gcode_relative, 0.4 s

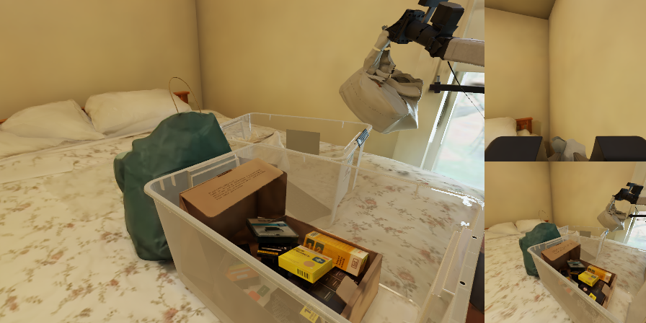R 532 -335 481, 88 -33 35, -35 -94 0, 11. Camera 107 766 449, 67 -61 -42, -67 -74 0

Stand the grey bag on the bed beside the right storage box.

G91 G1 X0.9 Y-2.6 Z-17.1 A0.8 B2.1 C-0.2 S0.0
